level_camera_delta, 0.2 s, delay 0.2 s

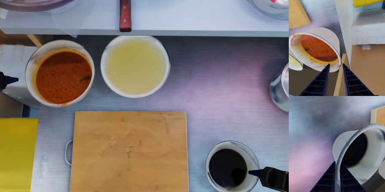R 332 903 -3, -43 90 10, -87 -44 22, 11. L -392 793 266, 32 92 25, -93 26 26, 32. Camera 973, 0 97 26, 100 0 0

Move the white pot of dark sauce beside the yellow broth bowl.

R500482500500500500489 L500500500500500500501
